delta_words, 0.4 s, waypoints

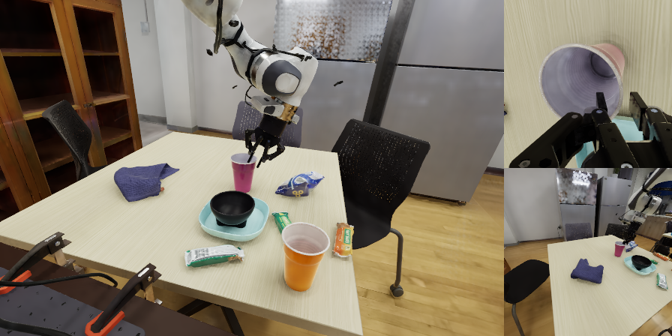R 23 321 724, -35 93 7, 89 36 -29, 30. Camera 440, 2 43 90, 100 -4 0

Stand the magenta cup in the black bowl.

R right 1 down 12 away 10 tipaway 2 cw 1 close 20
